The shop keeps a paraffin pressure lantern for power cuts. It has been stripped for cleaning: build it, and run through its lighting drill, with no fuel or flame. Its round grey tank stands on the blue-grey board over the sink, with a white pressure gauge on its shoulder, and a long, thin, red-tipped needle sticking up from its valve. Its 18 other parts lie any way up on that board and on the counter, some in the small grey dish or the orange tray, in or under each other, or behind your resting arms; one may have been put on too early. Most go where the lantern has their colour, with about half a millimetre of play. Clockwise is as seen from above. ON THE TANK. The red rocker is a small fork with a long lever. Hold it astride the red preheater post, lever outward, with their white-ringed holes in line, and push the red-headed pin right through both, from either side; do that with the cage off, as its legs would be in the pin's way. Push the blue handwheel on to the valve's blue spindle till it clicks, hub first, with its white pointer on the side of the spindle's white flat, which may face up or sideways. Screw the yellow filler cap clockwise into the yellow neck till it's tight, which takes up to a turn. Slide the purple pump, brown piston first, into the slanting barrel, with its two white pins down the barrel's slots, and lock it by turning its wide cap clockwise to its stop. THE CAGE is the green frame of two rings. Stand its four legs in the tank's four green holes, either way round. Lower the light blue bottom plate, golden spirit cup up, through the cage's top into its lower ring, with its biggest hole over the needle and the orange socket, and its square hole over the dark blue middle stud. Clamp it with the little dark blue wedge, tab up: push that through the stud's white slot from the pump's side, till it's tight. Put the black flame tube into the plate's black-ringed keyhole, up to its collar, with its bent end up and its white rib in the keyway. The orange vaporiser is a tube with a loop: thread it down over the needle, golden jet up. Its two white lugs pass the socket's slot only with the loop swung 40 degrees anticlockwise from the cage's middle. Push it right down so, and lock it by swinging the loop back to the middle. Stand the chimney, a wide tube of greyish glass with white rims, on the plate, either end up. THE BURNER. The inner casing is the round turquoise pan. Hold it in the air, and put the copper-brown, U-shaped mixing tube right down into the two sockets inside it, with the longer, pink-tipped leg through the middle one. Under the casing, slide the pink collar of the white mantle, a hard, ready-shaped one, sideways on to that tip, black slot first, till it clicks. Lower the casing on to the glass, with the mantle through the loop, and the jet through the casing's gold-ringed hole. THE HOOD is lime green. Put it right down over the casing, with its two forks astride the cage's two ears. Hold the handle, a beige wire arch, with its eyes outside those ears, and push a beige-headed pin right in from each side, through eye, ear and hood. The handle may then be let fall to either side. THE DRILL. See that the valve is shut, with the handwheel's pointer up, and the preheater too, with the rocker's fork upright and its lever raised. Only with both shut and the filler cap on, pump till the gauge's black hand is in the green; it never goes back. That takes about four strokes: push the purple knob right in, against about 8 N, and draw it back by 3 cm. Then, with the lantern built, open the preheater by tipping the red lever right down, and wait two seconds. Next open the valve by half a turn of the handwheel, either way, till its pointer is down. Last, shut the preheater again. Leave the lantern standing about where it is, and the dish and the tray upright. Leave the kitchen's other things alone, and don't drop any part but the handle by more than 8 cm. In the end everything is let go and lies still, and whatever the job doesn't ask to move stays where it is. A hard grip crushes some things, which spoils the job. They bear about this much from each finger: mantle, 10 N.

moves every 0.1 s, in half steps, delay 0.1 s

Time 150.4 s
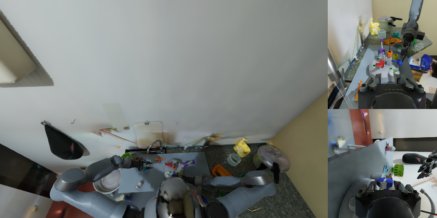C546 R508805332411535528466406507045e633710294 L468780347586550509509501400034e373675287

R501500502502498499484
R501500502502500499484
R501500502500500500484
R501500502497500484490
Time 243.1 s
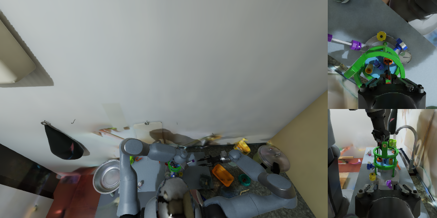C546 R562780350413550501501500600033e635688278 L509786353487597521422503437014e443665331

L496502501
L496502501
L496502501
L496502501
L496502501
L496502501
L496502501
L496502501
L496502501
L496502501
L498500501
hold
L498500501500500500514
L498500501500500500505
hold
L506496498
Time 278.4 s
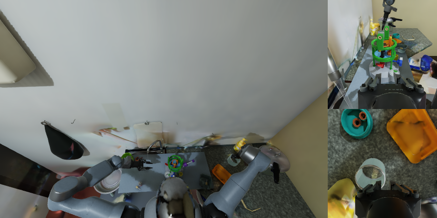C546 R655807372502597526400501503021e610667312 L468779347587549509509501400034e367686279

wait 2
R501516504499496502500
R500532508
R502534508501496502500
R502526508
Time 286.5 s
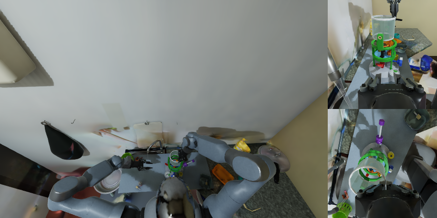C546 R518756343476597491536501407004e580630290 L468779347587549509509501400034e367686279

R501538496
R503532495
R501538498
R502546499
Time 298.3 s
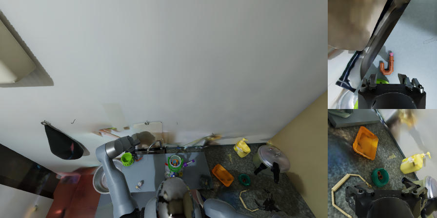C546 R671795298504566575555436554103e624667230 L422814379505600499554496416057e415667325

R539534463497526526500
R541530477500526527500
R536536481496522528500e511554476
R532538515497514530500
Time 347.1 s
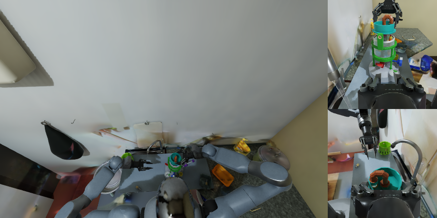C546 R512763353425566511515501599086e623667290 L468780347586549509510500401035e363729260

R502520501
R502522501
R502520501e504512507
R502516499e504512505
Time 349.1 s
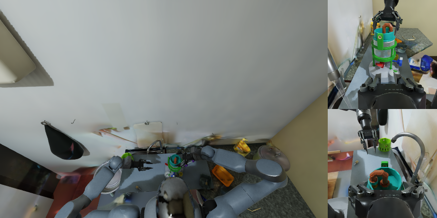C546 R512771353426566511515501599096e623669294 L468780347586549509510500401035e363729260

hold
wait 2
R517480495 L475504516497500511495
R534464494 L450510530496498520495
R537456499 L439508541497494524495
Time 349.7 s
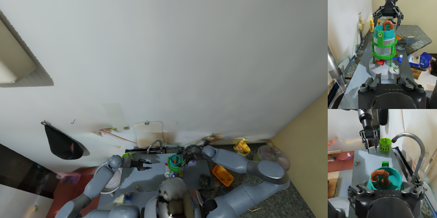C546 R516767352426566510515502599096e625670290 L463781349582556508510499401031e363729261

R533460498 L437510540495494526495
R529462500 L443508538495496525495
R524468495499500504500e529534456 L443510538494496523495
R521470494498500509500e531548457 L439512539495494525495
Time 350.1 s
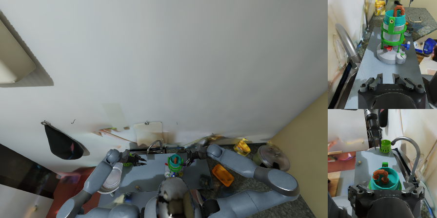C546 R521760351425566510515502599096e629672281 L452783355572569508513499401026e364730265

R517472495500502513500 L440510537495494525495
R508482491499500517500 L442510536494496523500
R499492484496500522500 L441510539495494525500
R499498484497500524500 L441510539495494525500e505484536
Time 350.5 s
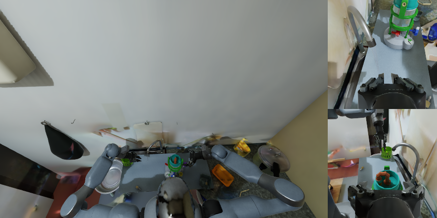C546 R523756349419558509514505599096e635682274 L439785363557582508517498401020e365731272

R497496484497500524500 L442508536494496523500e503476539
R497496484497500524500 L436512538495494525500
R499496482497500524500 L442510536495494525500
R501498481495500525500e514576469 L443510534495496525500
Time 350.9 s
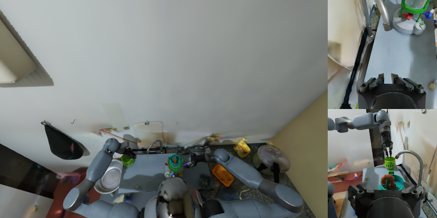C546 R522755345410543507512510599096e638694268 L427787370541591507520498402020e366727280

R501496483497502526500 L440510537495496525500e509470543
R502496485497502524500 L440510537494494523500e506454540
R499494484497502526500e499566469 L436508538495494525500
R504494484499502525500 L434510539495494526500
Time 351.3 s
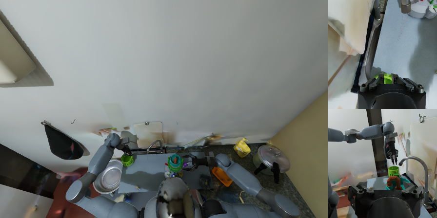C546 R522753341403524507510514598096e640712260 L413790378521598504524499403020e368721289

R505500482497502524500 L439510535495494525500
R507498481499502525500 L443522532494494523500
R508500477498504528500 L443532532494494523500
R507504481497504524500 L455532524495496518500e517476535
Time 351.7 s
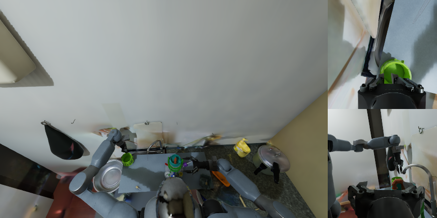C546 R523752337401508507509516598096e638722254 L402793384506600502526500404020e371716296

R511504476499506525500 L478516511497498509500e508470519
R517502468501508531500 L490502503
R519510459502512535500
R519512459504514534500
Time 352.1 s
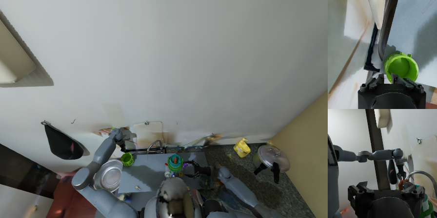C546 R526752331402487512509517598096e635732244 L398796387500600500527500404020e373712300

R518516455503514530500 Le501474502
R516514462503514524500 Le501468504
R511514467502512520500 L494498502
R509510474503508516500
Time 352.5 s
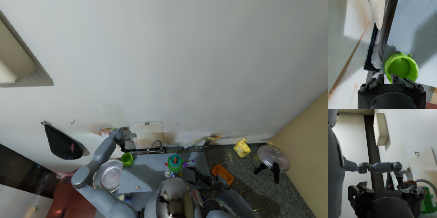C546 R529754322408467520515516598096e628741231 L398796387500600500528501404020e373709300

R508510479502508512500e465532458 L501504496
R506508484500508508500e465530458 L501506496e501468502
R504508486500506506500 Le503462503
R505504490502504506500 L495494504
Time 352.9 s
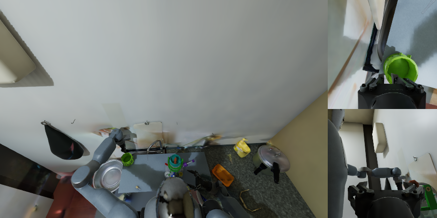C546 R530756318412459524519517597096e621747223 L398796386500600500528500404020e373707301

R504504493502504506500
R503506491502504506500e475518478
R503506491e472520475 Le502470501
R504504493501504504500 Le503466503
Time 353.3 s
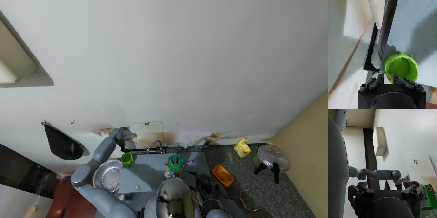C546 R530756316414455525520516597096e618750220 L398796386500600500528500404020e373705301

R503502495 L496498501
R501502498
hold
hold
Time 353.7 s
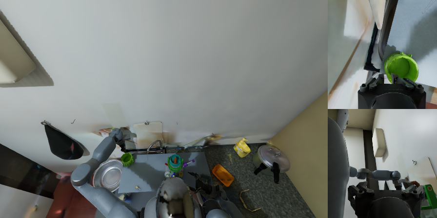C546 R531757315415454526521516597096e616751218 L398796387500600500528500404020e374702301

hold
hold
hold
hold
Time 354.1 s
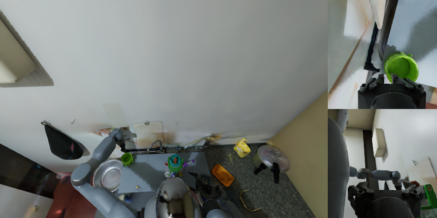C546 R531757315415454526521516597096e616751218 L398796387500600500528500404020e374702302

hold
L500518500
L500532500501500498500
L501540496
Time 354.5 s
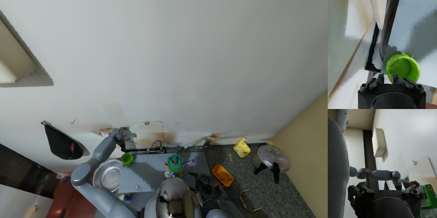C546 R531757315415454526521516597096e616751218 L398797387500600501527501404020e374702302

L498534494
L497526497e504494505
L499522496e504490507
L495510497
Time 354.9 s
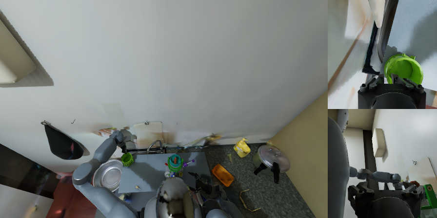C546 R531757315415454526521516597096e616751218 L399803387501600501527500404020e374703302

L498508501
L498510501
L499514498
L499518496
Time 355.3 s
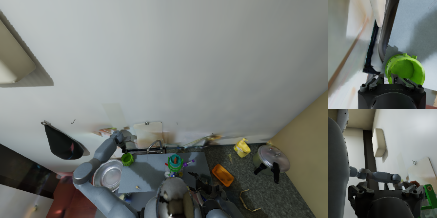C546 R531757315415454526521516597096e616751218 L398804387501600502527501404020e375702303

L498520494e506492507
L498514494498498501479e504490505
L496502499501498502479
L499498502500500500489
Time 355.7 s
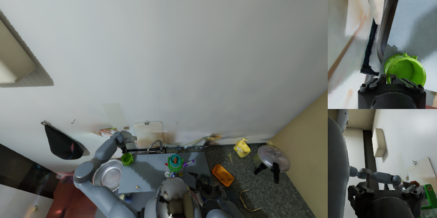C546 R531757315415454526521516597096e616751218 L398807386501600501528500404010e375702304

L500498500500500500493
L498498501500500500493
L498498501500500500493
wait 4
R483492505498500501462 L504470499
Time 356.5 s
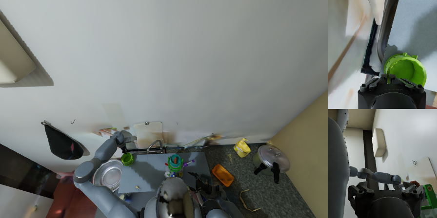C546 R531757315415454526521516597096e615751218 L398807387501600501528500404008e375701304

R467484510498500501462 L507442496499500496493
R453474510499498502472 L531444486500500485493
R450470513499500502490e479528498 L553460474497502476493
R453472512e474530495 L557474468494502475493
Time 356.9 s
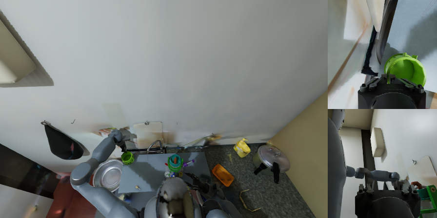C546 R524754317415454527522518596059e615753218 L402798385508600500528498404008e374699301

R455470511 L556472473495502476493
R452470512 L560470469496502474493e490490482
R451470511 L558472472496502474493e493490483
R473480506e469530495 L554474471495502476493
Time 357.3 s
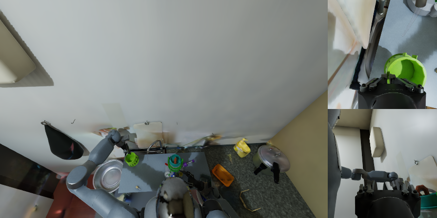C546 R515749320416454528522518596058e611758218 L414792379526596496526489404008e371699297

R492490500e469524486 L559474466494502473493
L557472468496502474493
L555478467494502475493
L562478463492504473493
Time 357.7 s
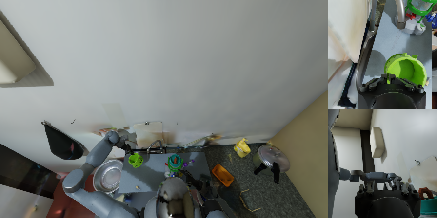C546 R513748321416454528522518596058e606762217 L425785374544590494523483404008e369699293

Re478512490 L558480464493502475493
Re476516489 L558478464494502475493
L560476463494502473493e494502487
L559480466494502473493e495502491
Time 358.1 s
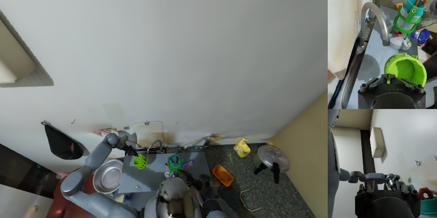C546 R513747321416454527522518596058e604763216 L437779367560579490517475405008e368701290

L555478467494502475493
Re478512490 L559474466494502473493
Re476514489 L556478464493502475493
L556478464493502475493
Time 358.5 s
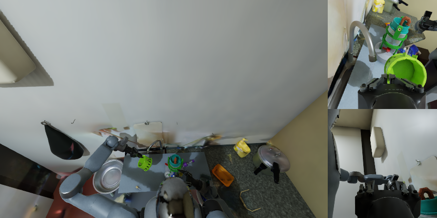C546 R513747321416454527521518596058e603764216 L449773361574566487511469406008e367702287

L561476465494502473493
L556480464494502475493
L558478464494502475493
L560474463494502473493
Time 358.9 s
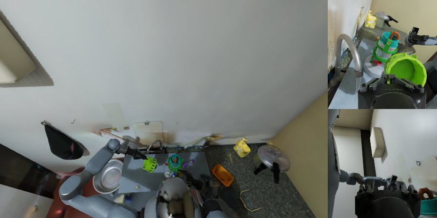C546 R513747321416454527521518596058e602765215 L460767356585551485504465406008e366705286

Re483508493 L558476464493502475493
Re483508493 L556478464493502475493
L560474463494504473493
L556478462493502475493
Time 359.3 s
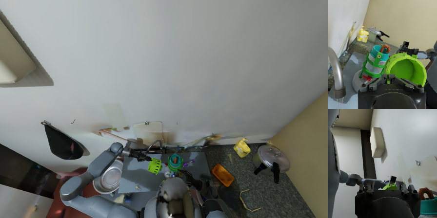C546 R513747321416454527521518596058e600766215 L471760350593533482496462408008e366708285

L558476464492502473493e501530502
L560474463494504473493e503532503
L554478465493502475493
L536486474493502485493
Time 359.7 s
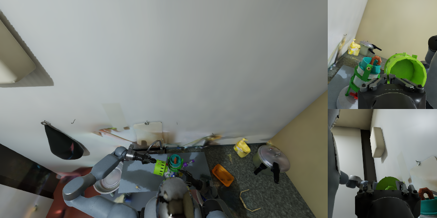C546 R513747321416454527521518596058e600766215 L482755344597515481488461409008e366712286

L529490479497502489493
L530486483496502487493
L529490479494502487493
L524492482497502489493
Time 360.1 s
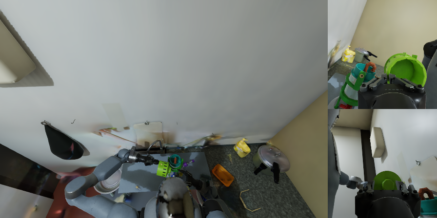C546 R513747321416454527521518596058e599766214 L489751341598505479483460410008e367714287

Re491506497 L521494485497502490493
Re488506495 L517494487496500493493
L516496489496500495493
L514496490496500495493
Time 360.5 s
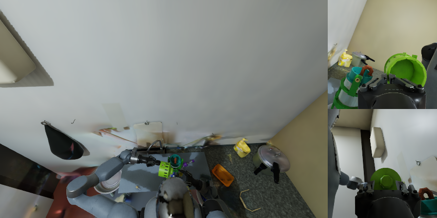C546 R513747321416454527521518596058e598766214 L491750339598500479481460410008e367715288

L512496490496500495493
L512496490496502495493
L512496490498502494493
L510498493
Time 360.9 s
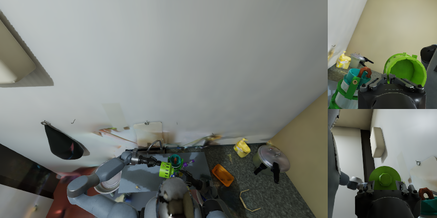C546 R513747321416454527521518596058e598766214 L493749338598497479480460411008e367716289

L505500494
L505500494
L503500495
L503500495
L503500495
L503500495
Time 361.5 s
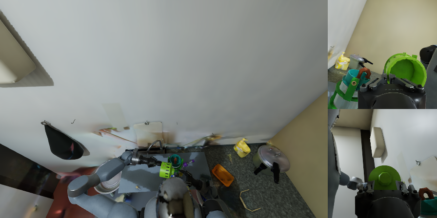C546 R513747321416454527521518596058e598767214 L494749338598496479479460411008e368716289

hold
hold
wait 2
R486492502
R473484506
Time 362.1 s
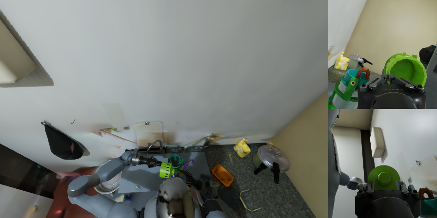C546 R512747321416454527522518596058e598767214 L494749337598496479479460411008e368716289

R474482504
R482486503
R487492504e476516497
R492496502e474514495
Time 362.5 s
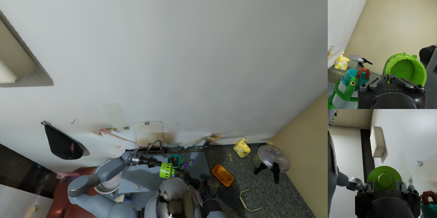C546 R508745322415454527521518596058e596769215 L494749337598496479479460411008e368716289

R497494503
R492496502
R490494503
R490494503
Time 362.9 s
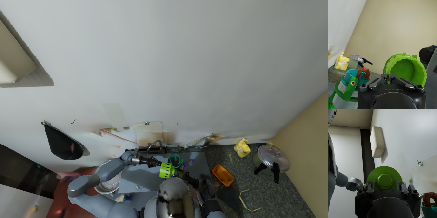C546 R507744322416454527522517596058e593771215 L494749337598496479479460411008e368716289

R492496502e476512497
R496498501501500502468e477510494
R501498502501502502468
R500500500500500500478
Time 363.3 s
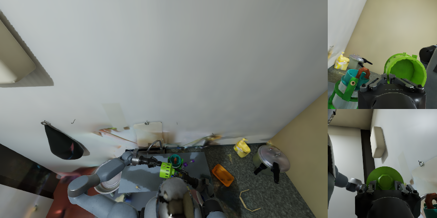C546 R505743323416453527521517596044e590772215 L494749337598496479479460411008e368716289

R500500500498500501487
R500500500498500501487
R500502500500500500487
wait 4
L500502500500500500514
L500500500500500500513
L500500500500500500510
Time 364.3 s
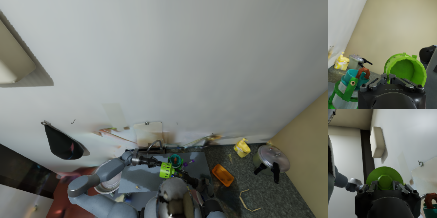C546 R505743323416454527522518596040e590772215 L494749337598496479479460411013e368716289

R499496498
R499496498
hold
hold
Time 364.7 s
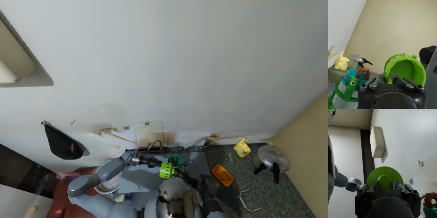C546 R505743323416454527521518596040e590772215 L494749337598496479479460411019e367716289

L475502506
L449502511
L438514523504496505500
L442522522507494510500
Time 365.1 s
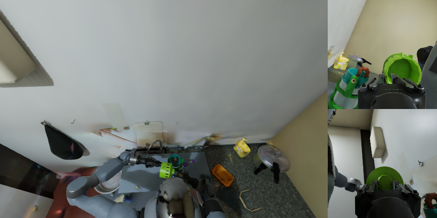C546 R505743323416453527521517596040e591772215 L488749338597496478478460411019e367716287

R502480508499500490490e506500505 L454536520516492518515
R503460516498498480490e526494517 L464548519522490525515
R503438518500496471490 L472546517522490525510
R504430520501494468490 L477538513520490523500
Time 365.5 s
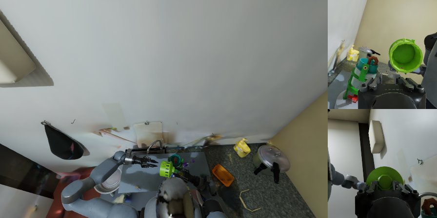C546 R506739325411463528522518596040e594771217 L479758341598512484489468406032e364714281

R502442512503496476490 L486526508515494514500
R502446514501498475490 L485526507515494514500e494504475
R504440520497496470490 L478538511519492521500e493502469
R502444514503496474490 L483530507513494515500
